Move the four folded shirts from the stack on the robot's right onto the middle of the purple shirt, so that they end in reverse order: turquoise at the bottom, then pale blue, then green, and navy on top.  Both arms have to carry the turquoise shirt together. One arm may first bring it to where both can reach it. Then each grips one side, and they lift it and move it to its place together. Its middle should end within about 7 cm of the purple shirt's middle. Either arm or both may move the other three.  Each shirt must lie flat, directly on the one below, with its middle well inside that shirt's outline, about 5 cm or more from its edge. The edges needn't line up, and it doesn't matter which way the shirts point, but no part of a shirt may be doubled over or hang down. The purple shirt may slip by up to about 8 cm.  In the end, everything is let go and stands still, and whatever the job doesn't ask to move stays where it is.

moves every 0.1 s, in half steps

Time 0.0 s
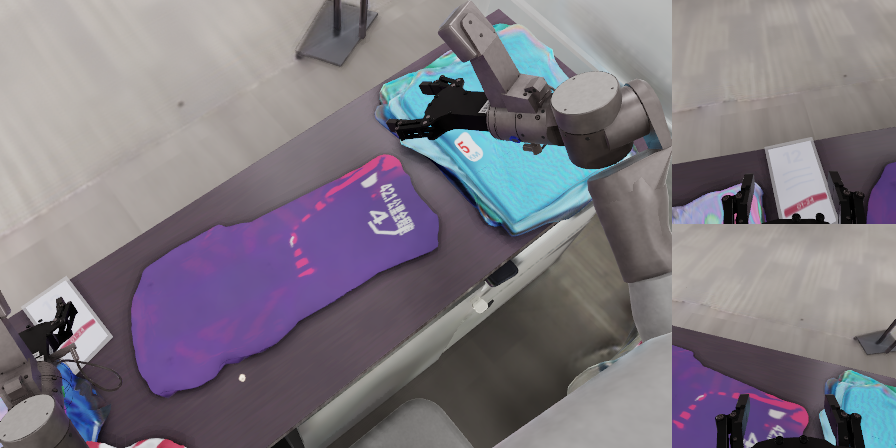C565 R524674375434558547559502581070e604664278 L397707310458558570586502551070e470668197

R523514501500488496494
R548528500503478492494
R572542506503476488500
R570544502501476487500
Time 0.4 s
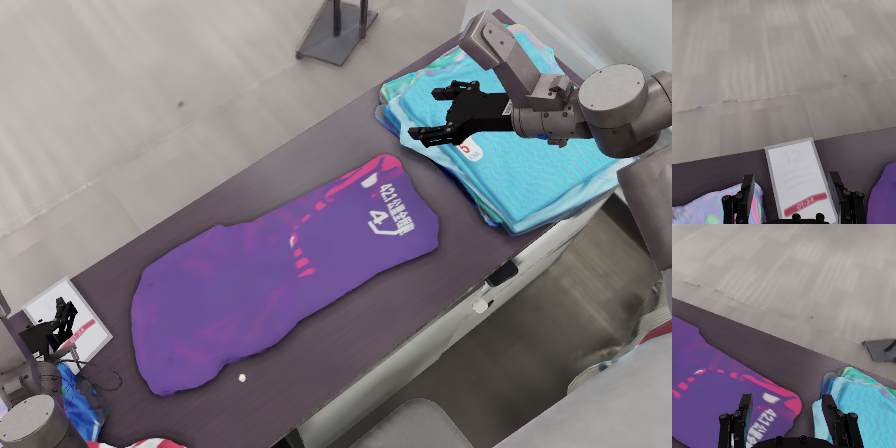C565 R532679375430560537545497589065e613660280 L397707310458558570586502551070e470668197

R572544503502476485500
R569540504503476488500
R569542504501476487500
R569542504501476487500
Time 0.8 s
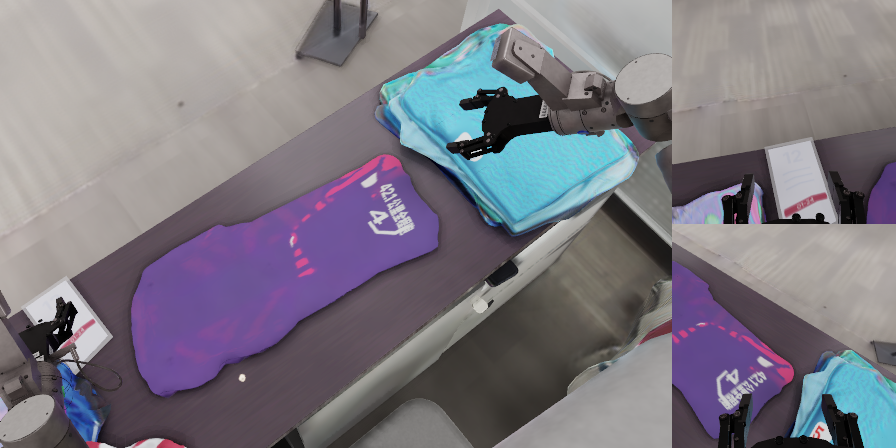C565 R544687375429566526527492596065e622652284 L397707310458558570586502551070e470668197

R567538503503474488500
R567538503502476489500e545448529
R567538503500476488500e547442535
R571546500501474484500
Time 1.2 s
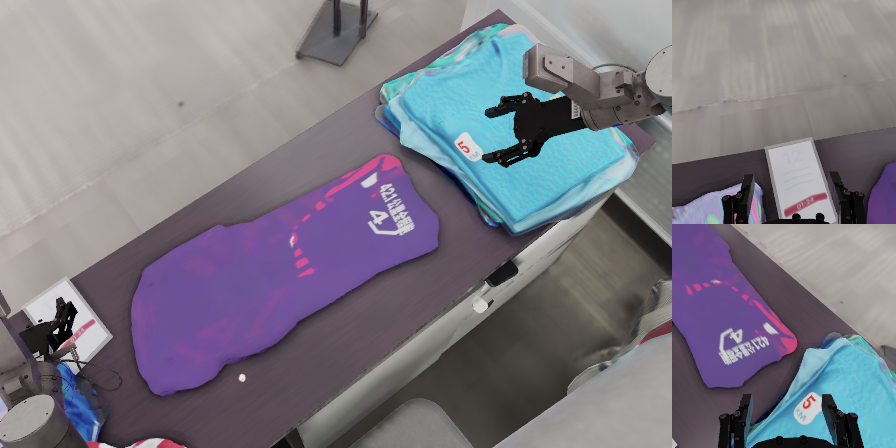C565 R557693375430570514508488599065e630644290 L397707310458558570586502551070e470668197

R569544499501474487500
R565540502502476489500
R564536503503476488500e521444545
R563536505503474488500e520436551
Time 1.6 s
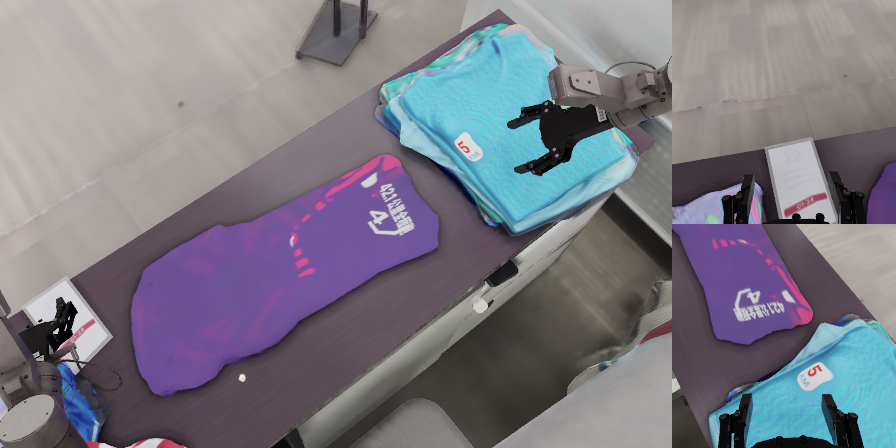C565 R567700375432574504491486599065e632637295 L397707310458558570586502551070e470668197

R573542501501474484500
R568542501501476487500
R563536505502474489500
R562534507502474489500e484474547
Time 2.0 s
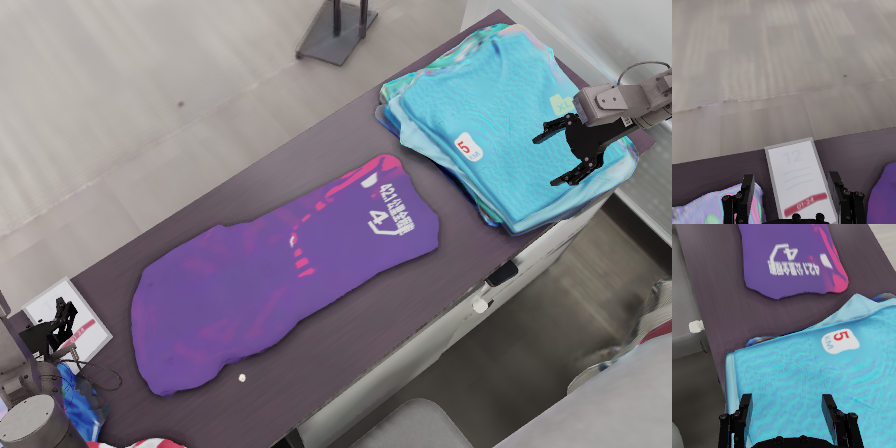C565 R582709375441580491467486593065e631631305 L397707310458558570586502551070e470668197

R560532510505476489500e481474548
R567532507504476486500
R538520503502486494500
R523518508502490497500
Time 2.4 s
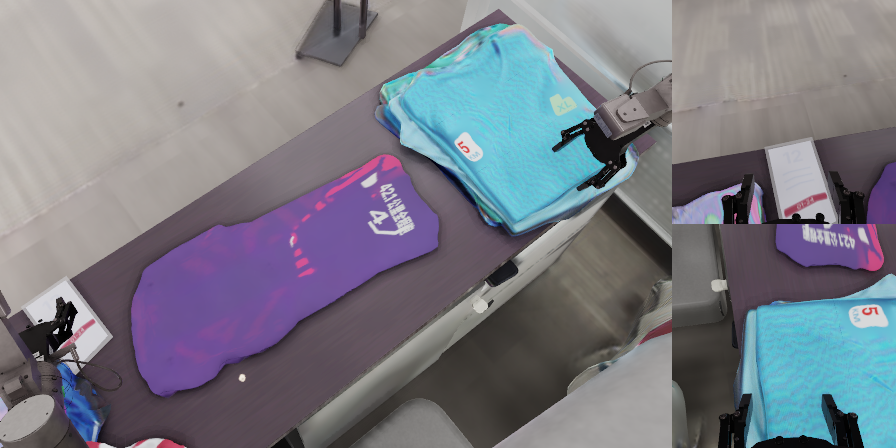C565 R593715375448584485453487587065e627629311 L397707310458558570586502551070e470668197

R528524504502486494500e474498529
R528526504500488496500e471496531
R520512506500494496500
R507514504
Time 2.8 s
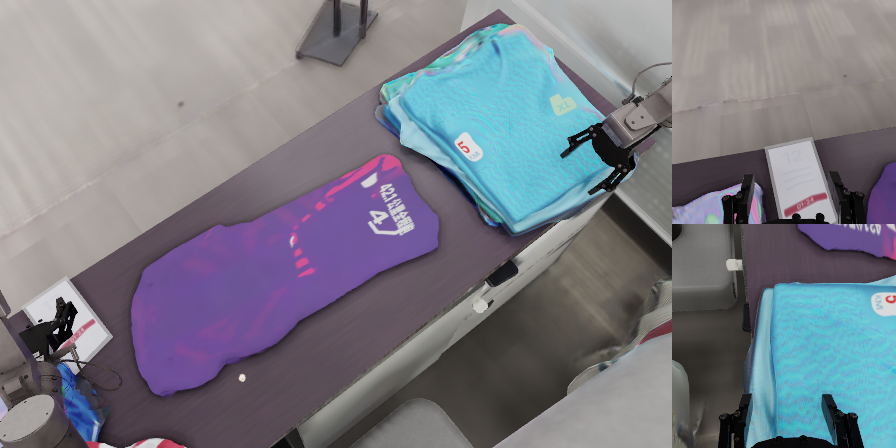C565 R597718376452586482447488584065e623629316 L397707310458558570586502551070e470668197

R502520501
R503522499500498500500
R501516503e482496517
R499514502e485492516
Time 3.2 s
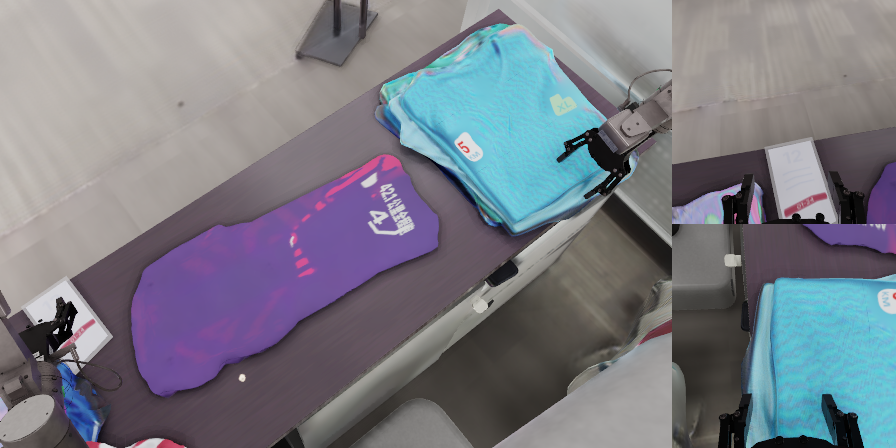C565 R597723376451585482446487583065e619631318 L397707310458558570586502551070e470668197

R508514498
R506512502
R502514501500498500500
R499510502
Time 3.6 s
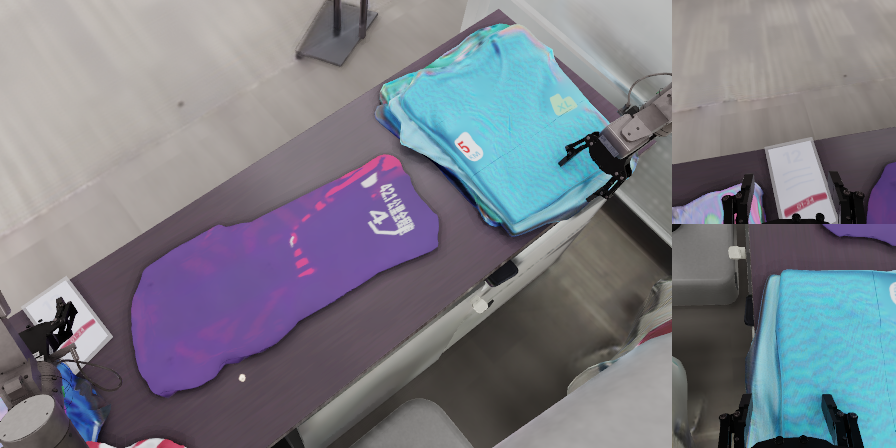C565 R598725376452586481445487583065e616631320 L397707310458558570586502551070e470668197

R497504501
Re504494500
hold
R505502496
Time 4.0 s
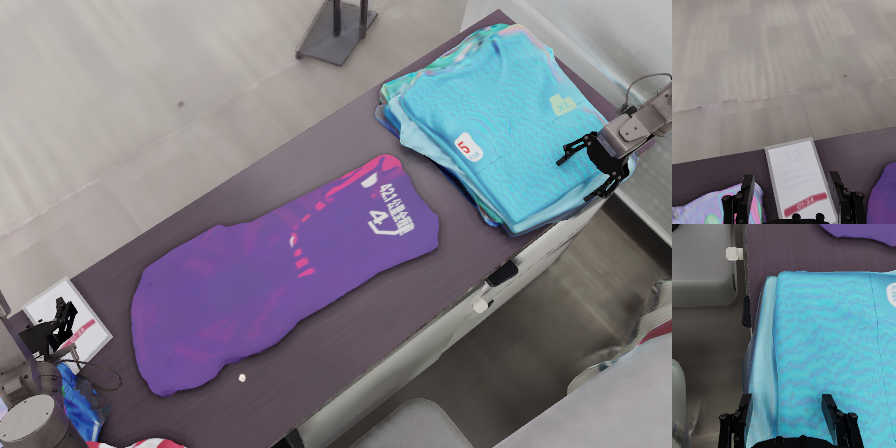C565 R598725376452586481445487583065e615631321 L397707310458558570586502551070e470668197

R504502498
hold
hold
hold
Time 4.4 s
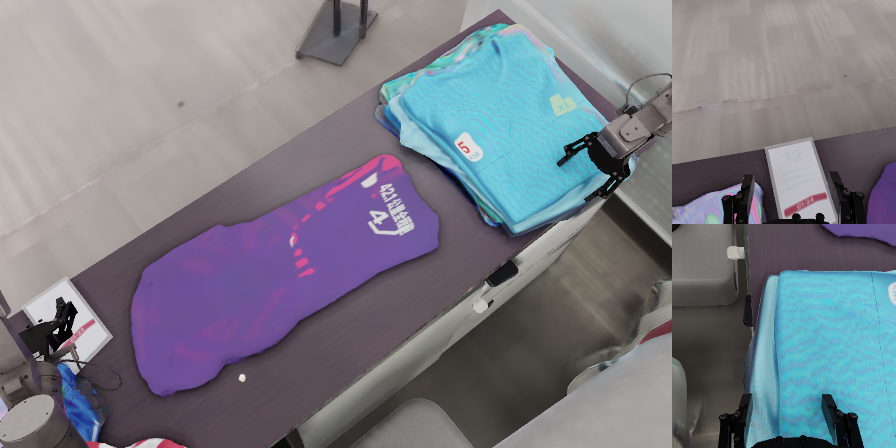C565 R598725376452586481445487583065e615631321 L397707310458558570586502551070e470668197

hold
hold
hold
R500506500500500500460
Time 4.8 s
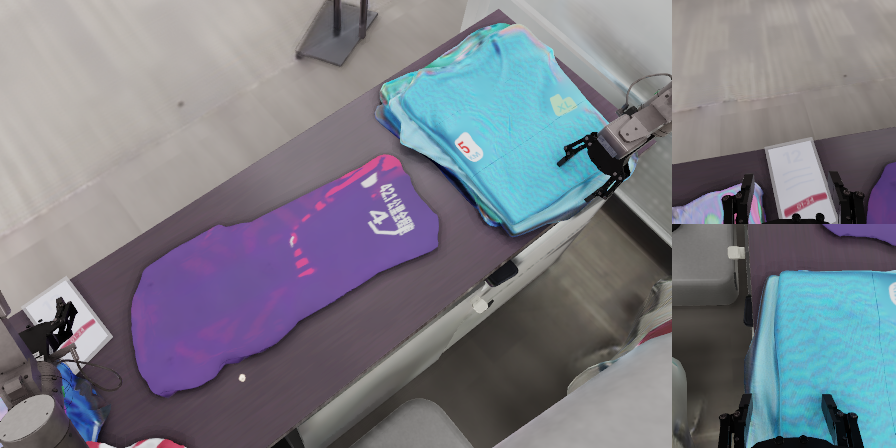C565 R598725376452586481445487583059e614631321 L397707310458558570586502551070e470668197

R499514502500500500460
R498512499500500500460
R498506496498500499466
R502504494498500499478
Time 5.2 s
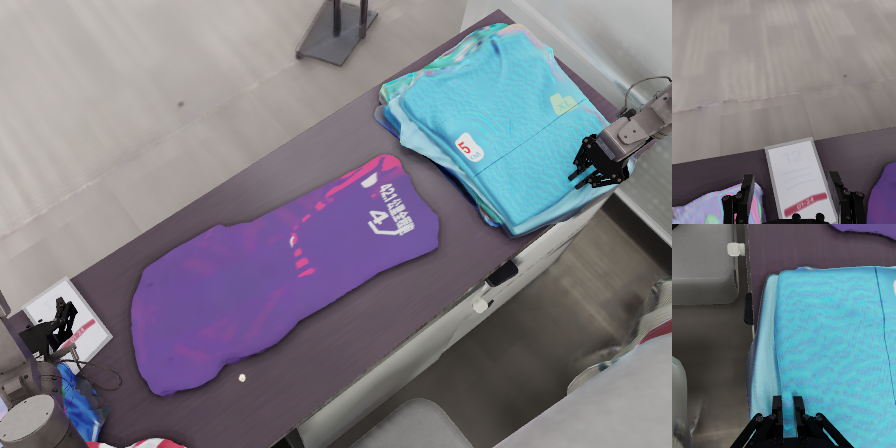C565 R598727376453586481445488583010e612632322 L397707310458558570586502551070e470668197

R497500501500500500492
R497500501500500500492
R497500501502500501492
R497484501
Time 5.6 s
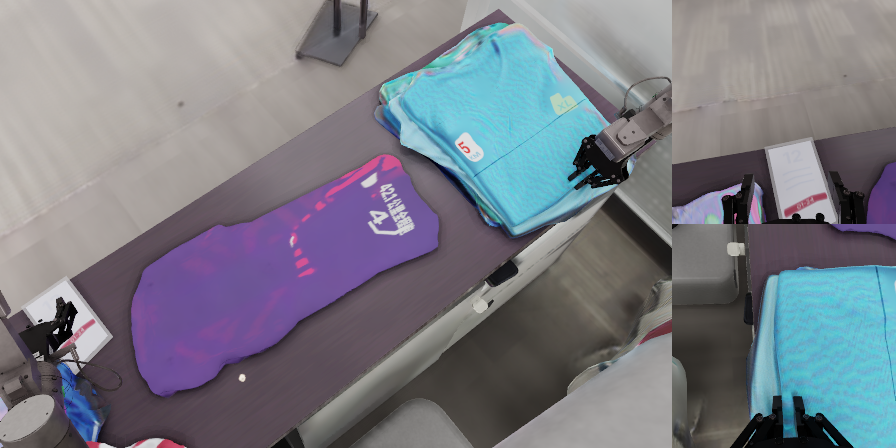C565 R598727376452586482445488583009e613631321 L397707310458558570586502551070e470668197

R499468502e545472486
R503474499
R509492496
hold
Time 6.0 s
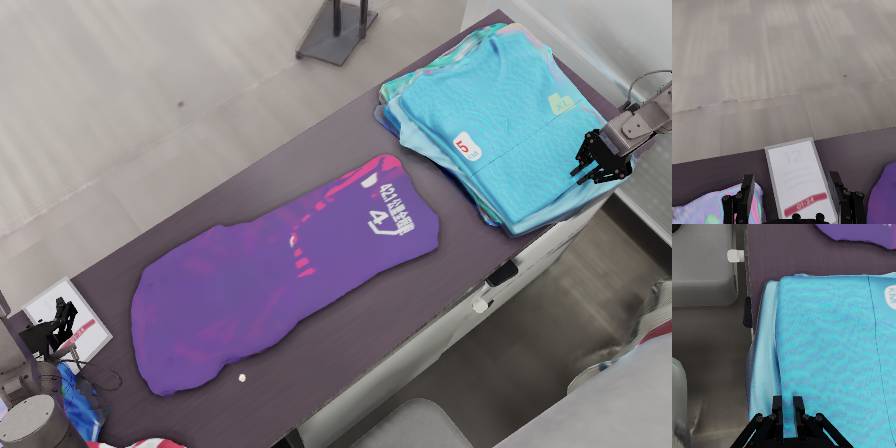C565 R598723376452586482445487583009e619628320 L397707310458558570586502551070e470668197

hold
hold
R481488488498506499492 L515500502499500497500
R461478475498514499492 L531500503498500492500
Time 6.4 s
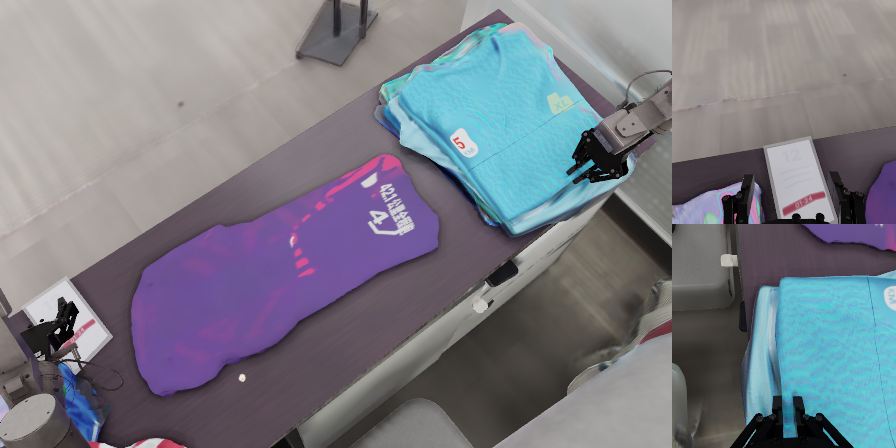C565 R596722376452586483448487585009e621627319 L397707310458558570586502551070e471668197

R453480458498514499492 L540500504499500490500
R452492448495516497492 L540500504498500492500
R446498447495518497492 L540502504498500492500
R445500448497518498492 L542502505499500490500
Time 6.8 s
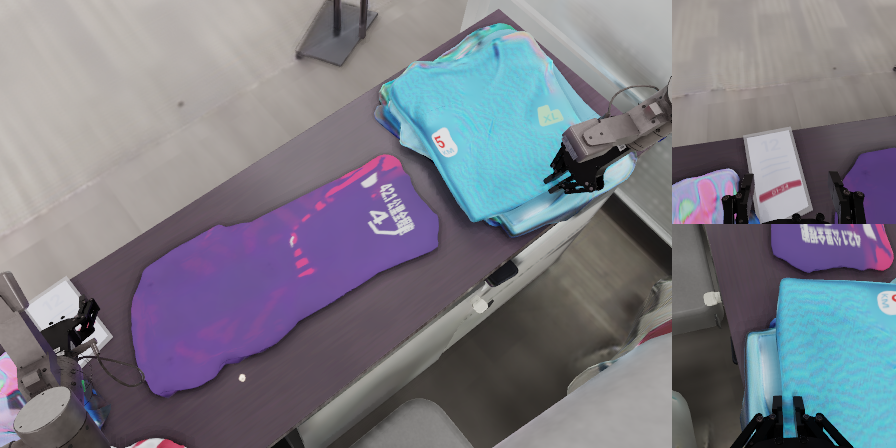C565 R584719369450586491463488592009e632613314 L406707311462562569586496551070e475669197

R445502448497516498492 L540502504499500490500
R446502451494516498492 L540500504499500490500e505502496
R442498453496518500492 L540500504498500492500e503500495
R440498457497520501492 L539502501495502492500
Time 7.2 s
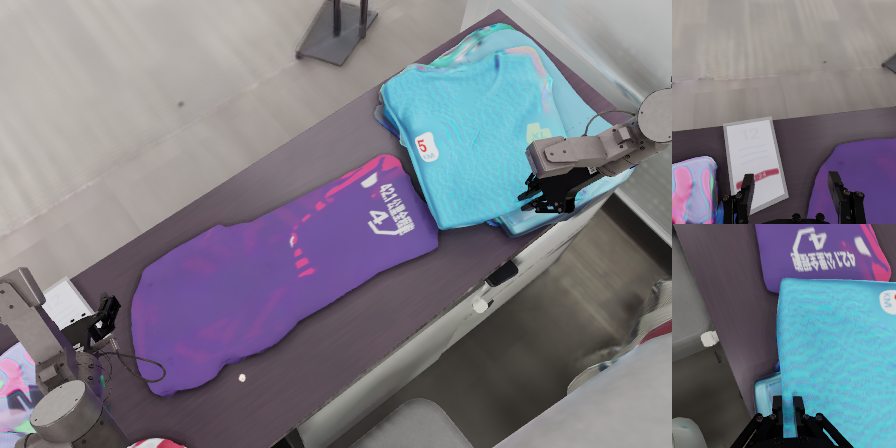C565 R572719361449586497477490597009e634605314 L413707311466565568586491551070e477669197

R438500456496518500492 L541502503496502491500
R436500459496518500492 L540500504499500490500
R434498462497520501492 L540500504499500490500
R433498464497520501492 L540502504498500492500e506500499
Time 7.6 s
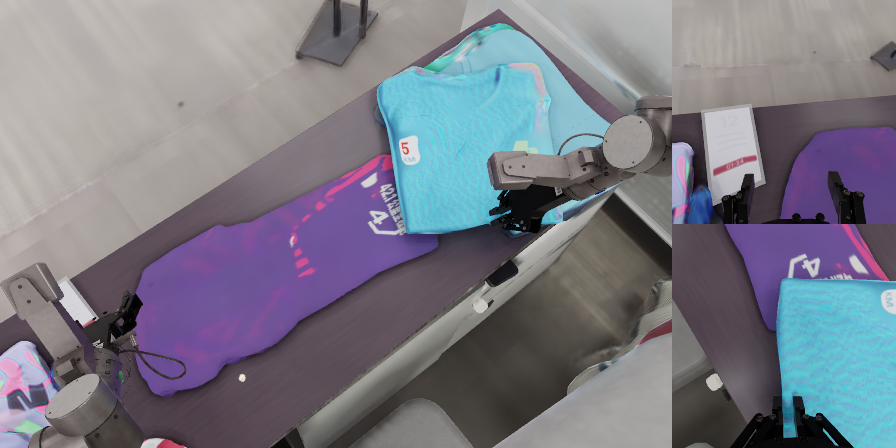C565 R560720354450587503492492599009e634604314 L421707312471568567585486551070e480669198

R433498464497520501492 L540500504498500492500e500500496
R427496465498520503492 L538502503498502492500
R425494469498520503492 L538500503498500492500
R424496470498520503492 L540502504496500491500
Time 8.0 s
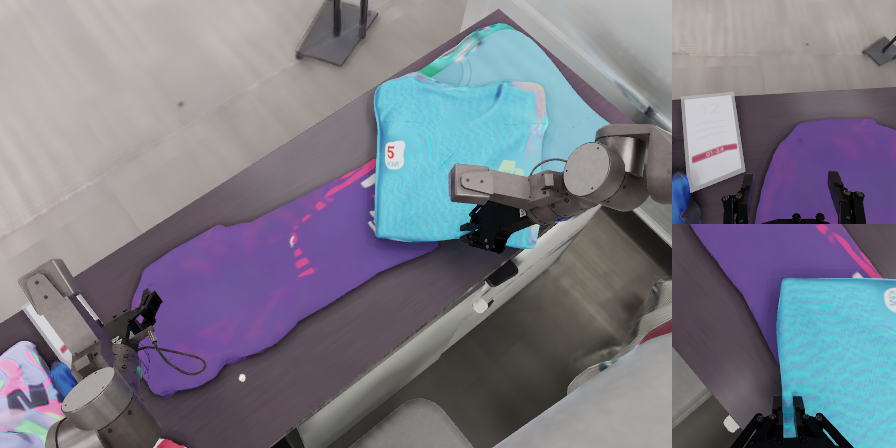C565 R548721348452587509508494600009e634610313 L429707313475571566584482551070e481670199

R424496475498520503492 L542500505499500490500e504500500
R424496475498522503492 L540500504499500490500e496500495
R422496476498522503492 L538502500497502493500
R421498475498520503492e479584477 L538502503498502492500
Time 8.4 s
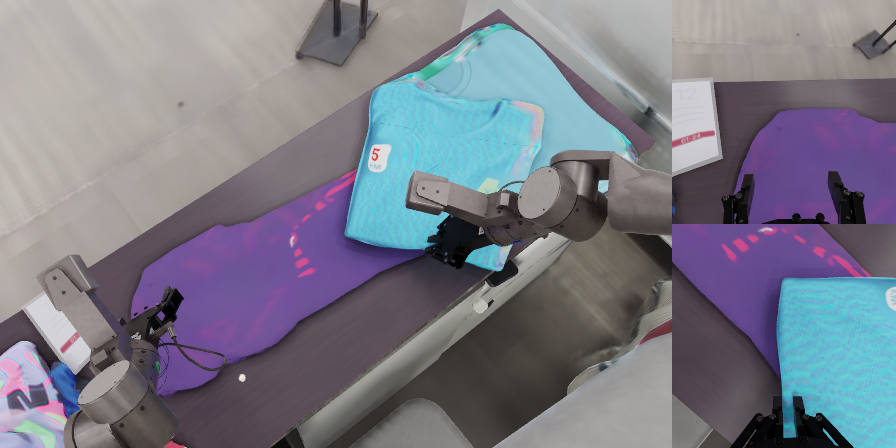C565 R535721343454587516523495597009e631622311 L436707314480573565583477551070e483670199

R421498478500522504492e472590473 L542500505499500490500
R421500478498524506492 L541500503496500491500e502500501
R422502476497524505492 L539500501496500491500e495500497
R419500482497524505492 L534500503497500493500
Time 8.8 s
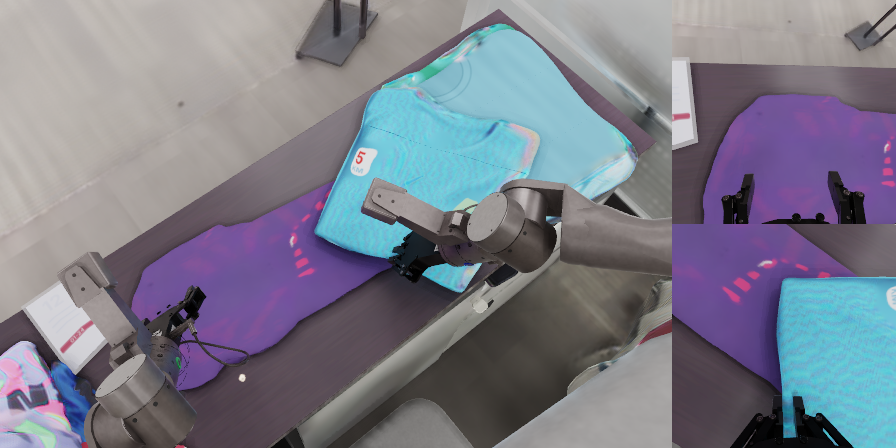C565 R521723339456587523540496592009e624639305 L444707314485576564581472552070e484670199

R421502485497524505492 L536498507500500493500
R423504486498524503492 L542500505499500490500e504500500
R452500490498514503492 L527502503499500494500e487500494
R456502491498512503492 L518500502499502497500
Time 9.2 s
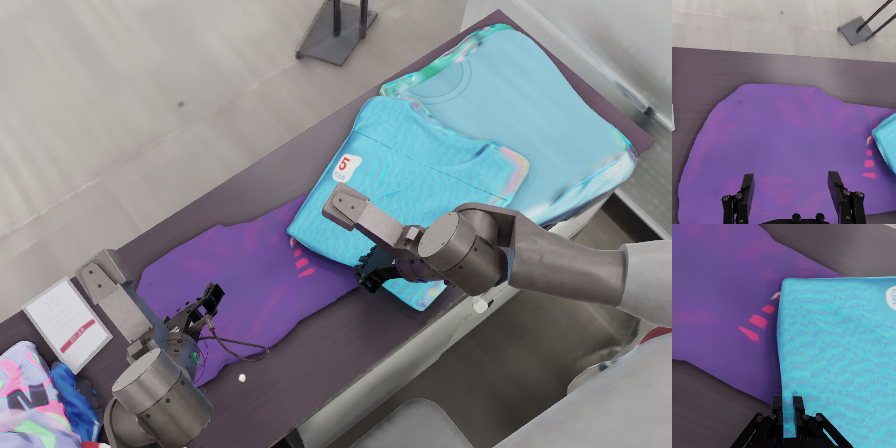C565 R509724336458587527552498586009e613652299 L450708315489577563579468552070e485670200

R460508500499516502492 L519498503499502494500
R453508491498514503492 L524498503
R472502496499508502492 L513498501e480500494
R479502499500508500492 L512500500499500497500e469500489
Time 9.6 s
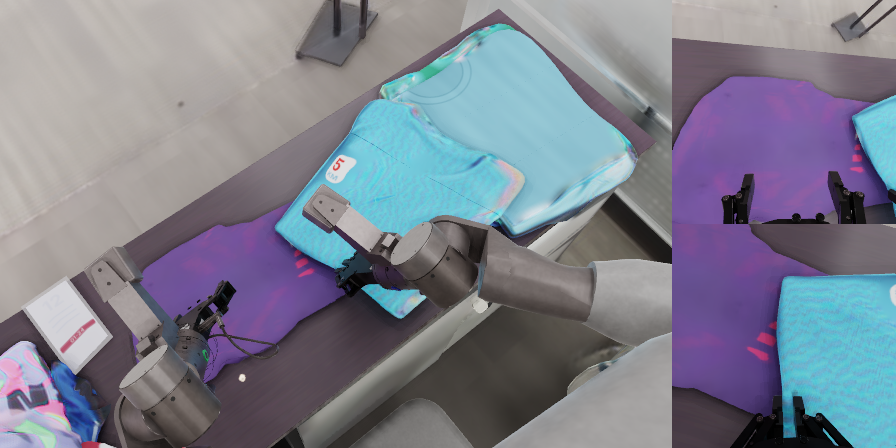C565 R503725335460587529558499582009e606658296 L454707316492577563578465552070e485670200

R478506500500508500492 L506500499
R478506498499508502492 L510498504499500497500
R481504500499506502492 L511500502
R484502499499506502492e485504505 L509500501e469498492
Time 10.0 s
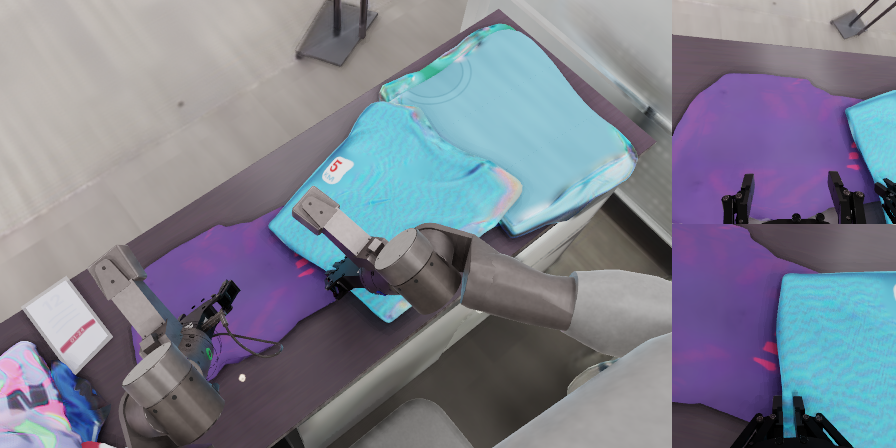C565 R500727335461587531562500579009e602661293 L456707316493577563578465552070e483670200

R486502500e487502506 L507500500e457496489
R486504500502504501492 L501500498
R486504500500506500492 L506498502500502500500
R490502501 L504498500
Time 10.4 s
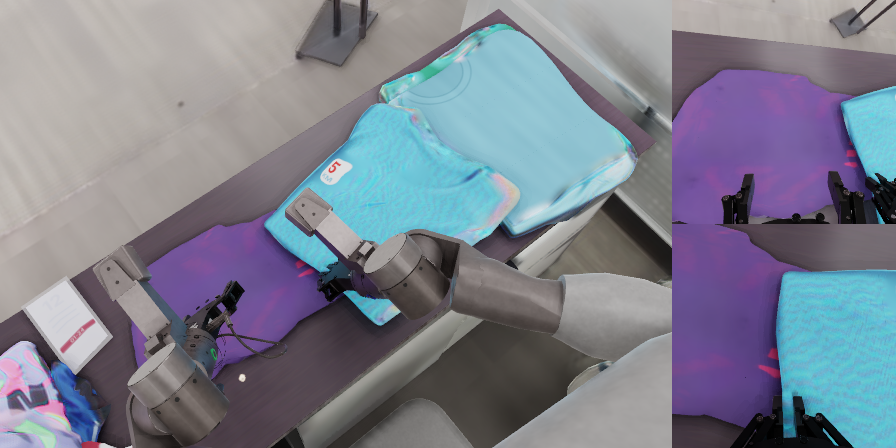C565 R497728334462587532565500576009e599662293 L458708316494578563578464552070e478669198

R494498501 Le473496497
R500498504 Le473496497
R500498504 L494500501
R500498504
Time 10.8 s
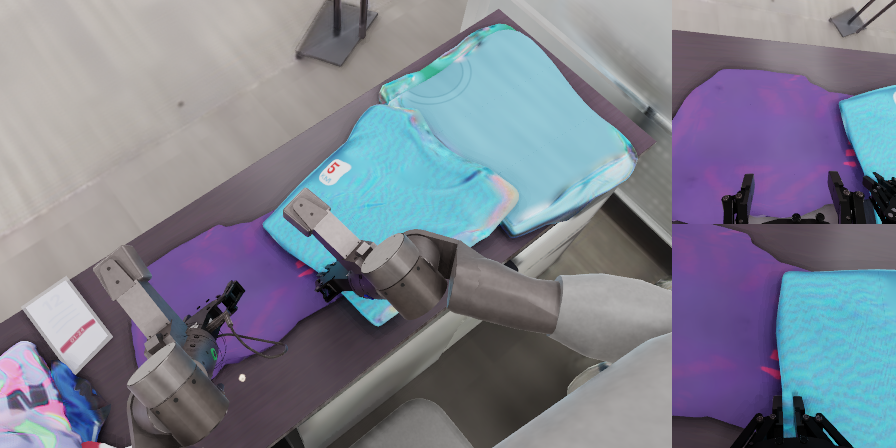C565 R496728334462587532565500576009e598662293 L458707316494578563578464552070e475669197

R500498504
hold
hold
hold
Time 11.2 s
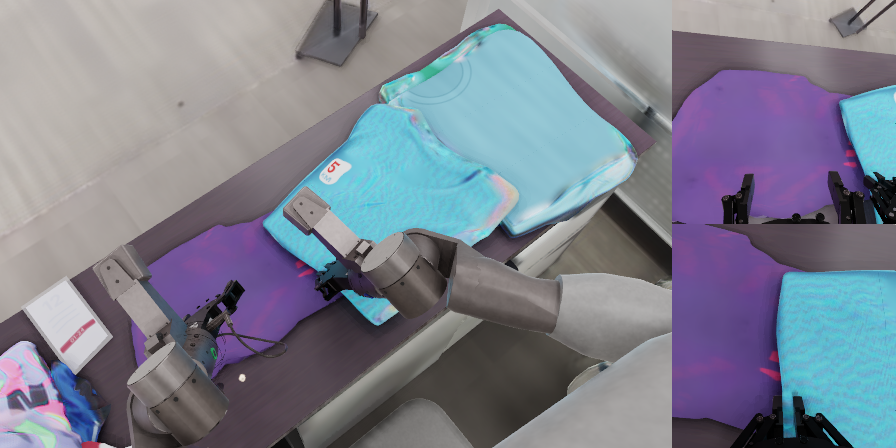C565 R496728335462587532565500576009e598662293 L457707316494578563578464552070e475669198

hold
R502492501500500500540 L515504507498500499478
R502486501500500500540 L528508516497500501478
R512466515502500501540 L536508521499500502485
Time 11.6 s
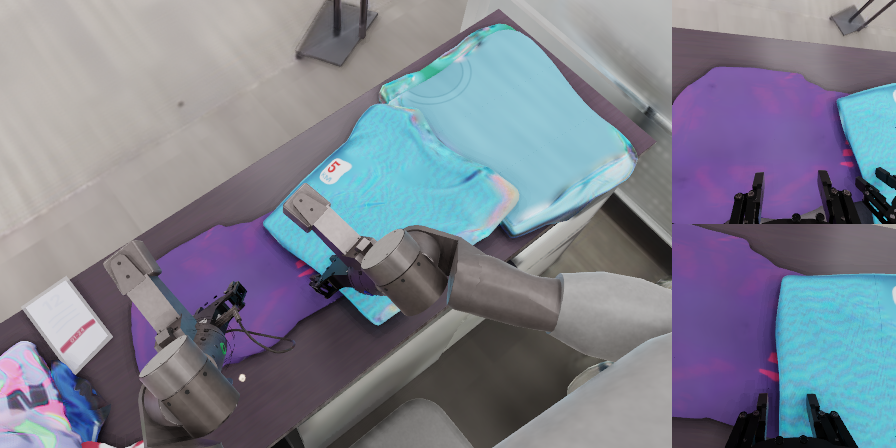C565 R497725335462587532565500576042e599661294 L461708318493578562578465552050e476669199

R525454528500500500525 L536508521e489498514
R539456544502500501511 L538510519e484496514
R541464550e542468534 L533512519498502503500
R548482552503500502500e547462537 L536512518
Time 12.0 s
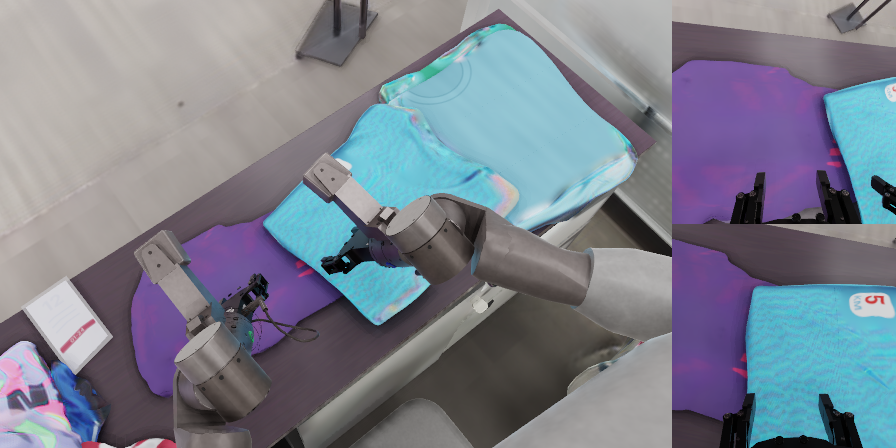C565 R503719342462587532565501576059e604658297 L467710321493578562578466552048e475669202

R548488559505500503500 L536508521498502503500
R552496557506502502500 L535510520
R553500558506502502500 L536508521e492496523
R553504555 L536510518497500501500e488494523
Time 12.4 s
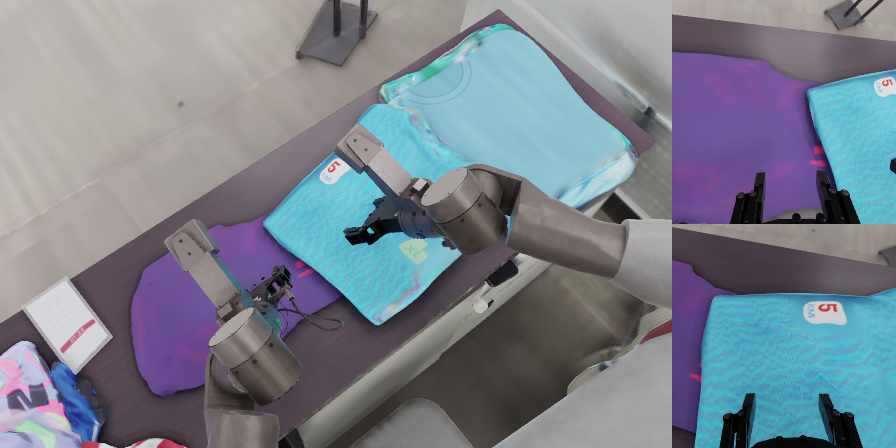C565 R512717354459584535565501576059e613650303 L475712325492579561578467553048e477668207

R556504557504502500500 L531510518
R553502558505502503500 L535508520498502503500
R555504554 L536510521
R554502556504500500500 L536510521e496494528
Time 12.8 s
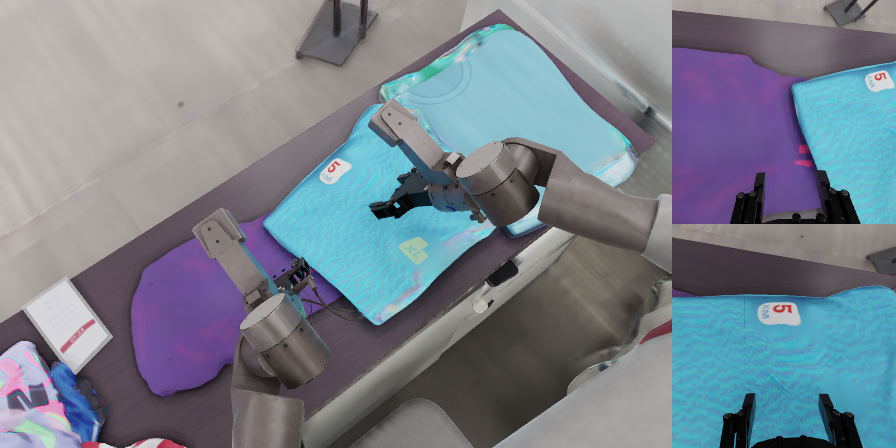C565 R522716365457582537566501575059e620643306 L482714329492580560579469552048e478667212

R553500558505502503500 L535510520499502502500e491492530
R554504556 L532508520
R554504556504502500500 L535508520498500503500
R552500557 L538510519
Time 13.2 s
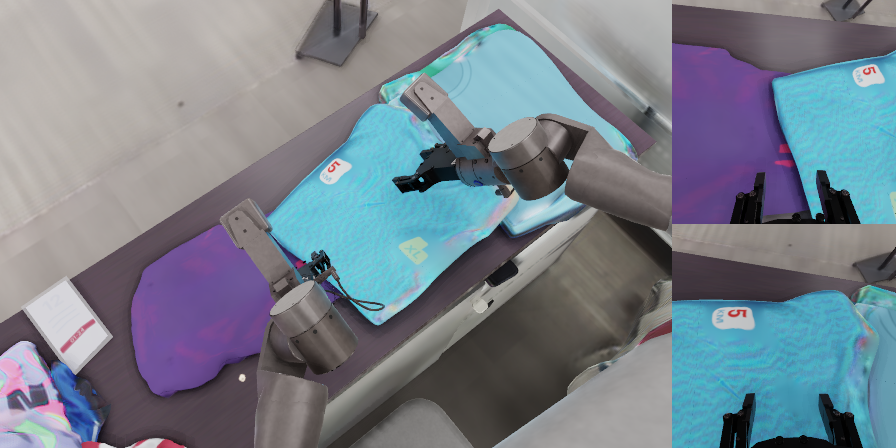C565 R531716377455580540566500575059e624638308 L488716333491580559580471552048e479666217

R553502555503500502500 L536512518499502502500e494488532
R553502558505502503500e512488500 L531520518e484486532
R554502556e508492498 L521524516497502505500
R533504530 L515516510
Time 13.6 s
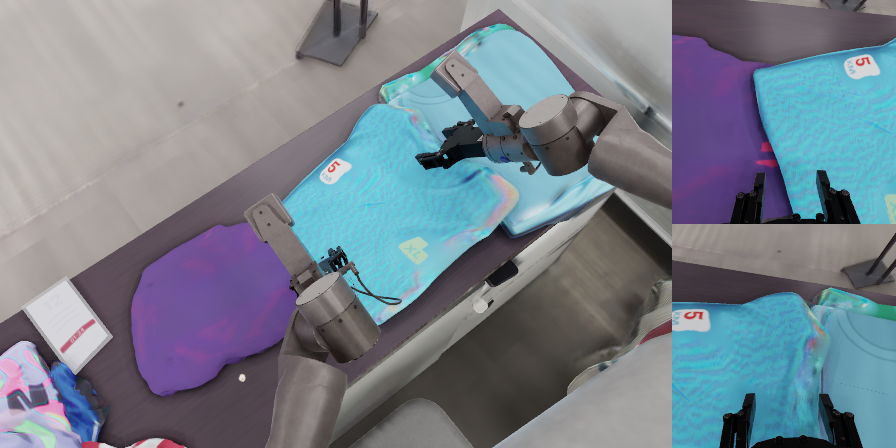C565 R540717387454578542567500574059e626635308 L494720336490581558581472552048e478664222

R529506528502500501500 L512514508
R526506531502500504500 L506520506e482492513
R535508534 L508524503e480492513
R519504519 L499512502
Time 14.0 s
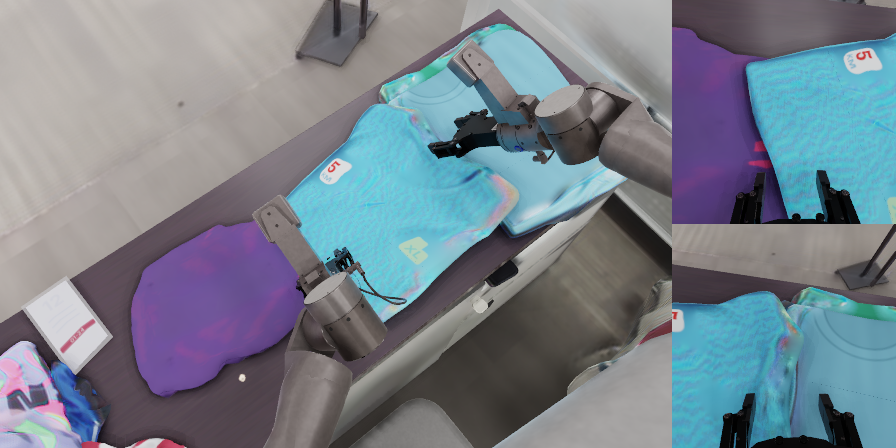C565 R545717393453577543567500574059e625634309 L495724337490581558581472552048e477663224

R508512510 L500512500
R503522502 L500512500
R503526499502500501500 L500514500e483494508
R503520499 L502510501e482492510
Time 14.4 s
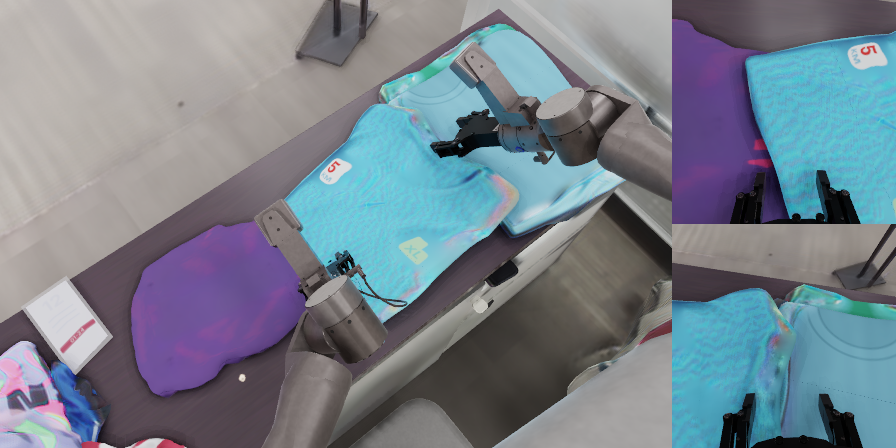C565 R546720394453576544568500574059e624635309 L496726337491581558580472553048e475663225

R501518498 L496508502
R503518499 L499508502
R500516500 L500508500
R503516499 L502508501
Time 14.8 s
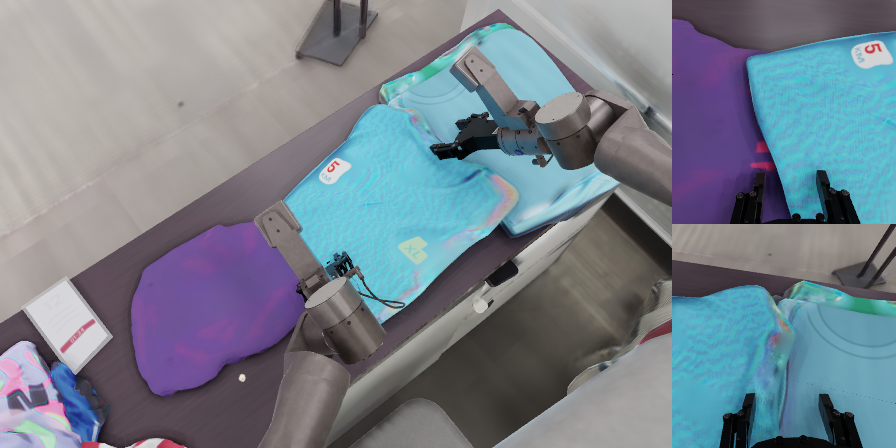C565 R546723395452576544568500574059e623637309 L495728337490581558581472552048e474662226

R502514497 L502506501e485492509
R502510494 L501502498e483492508
R502508494 L498502496
R502508494 L498502496
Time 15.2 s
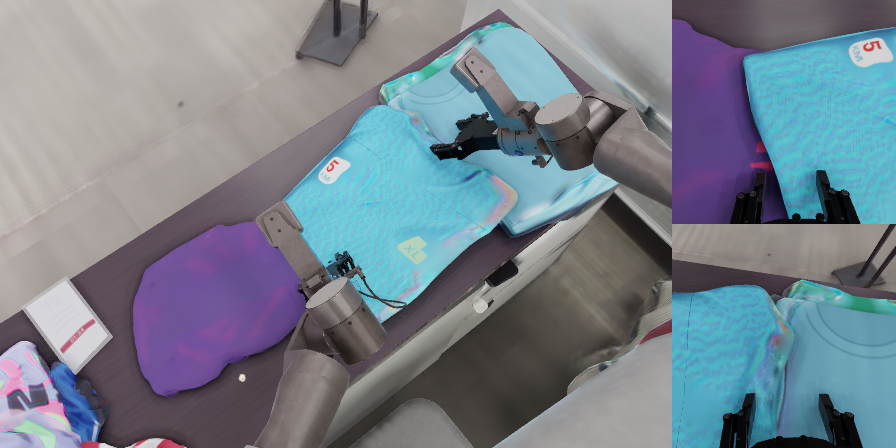C565 R546723395452576544568500574059e623637309 L496728337490581558581472552048e472661227

R502508494 L497502498
R502508494 L499504497
R502506494
R502506494
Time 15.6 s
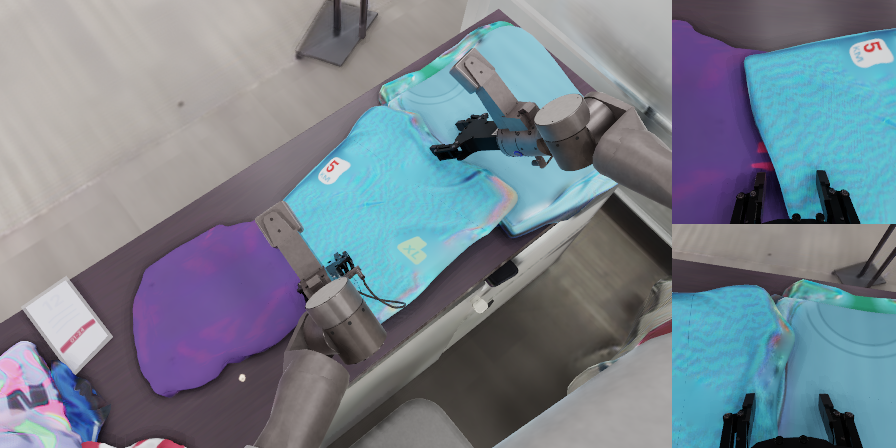C565 R546724395452576544568499574059e623637309 L495728337490581558581472552048e472661227

R500504496
R500504496
R502504497
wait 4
R498504499500500500460 L502504501500500500460
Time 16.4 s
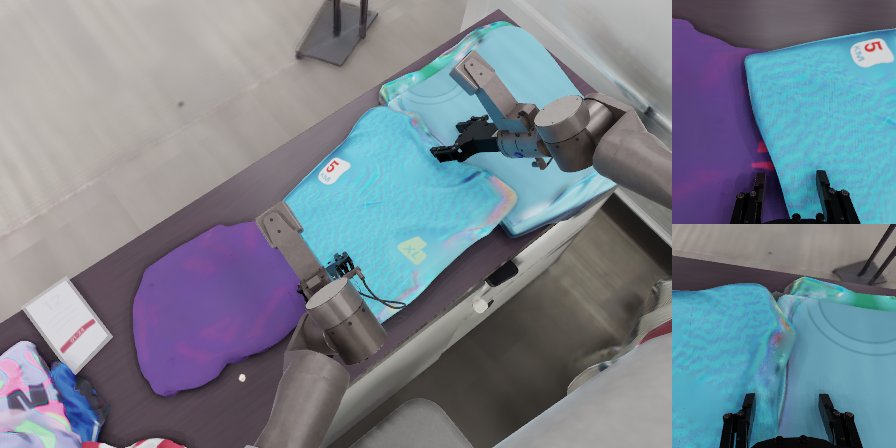C565 R546724394452576544567500574054e623637309 L495728337490581558581472552042e472661227

R497506498500500500460 L503508502500500500460
R502504501501500498460 L503508502500500500464
R507502504501500498471 L504508498500502500483
R498500499497500501483 L506506499500502500486
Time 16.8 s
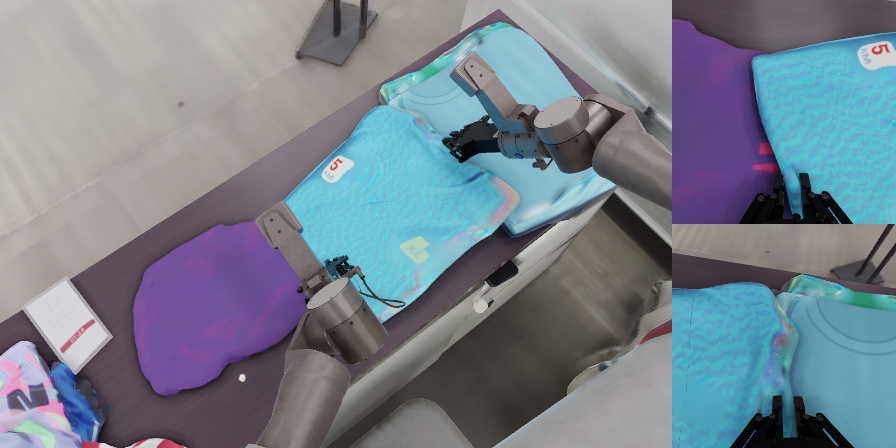C565 R547725395453576544568498574010e623638309 L495729338489580559580472553015e473661227

R493500496499498502492 L506504499500502500487
R493500496499498502492 L506504499498502499487
R493500496499498502492 L506502499
R492486495 L506486499
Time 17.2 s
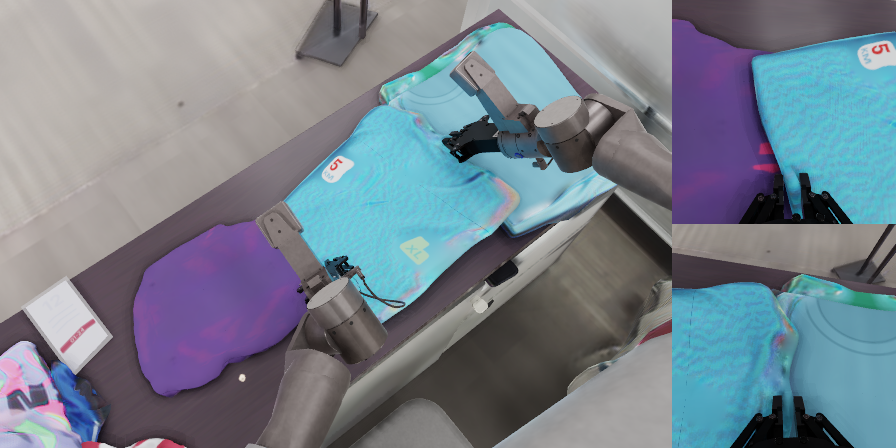C565 R547725395453577544567499574010e623637309 L495729337489581558581473553014e472661227

R489474491 L504472498
R485452493 L503446502
R483436496 L504424509e475490505
R482428498 L501414510506502499490e470488507
